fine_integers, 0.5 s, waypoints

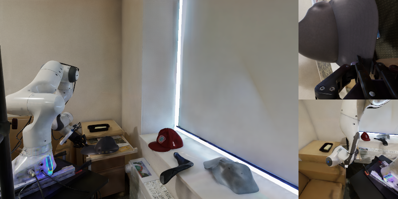R 432 183 -26, 37 -67 -64, -32 56 -77, 21. Camera -369 -801 521, 88 45 -12, 46 -89 2
43179,18270,-2565,-6752,25884,-12120,2057

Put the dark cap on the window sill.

43606,17652,4640,-6260,23861,-14922,0
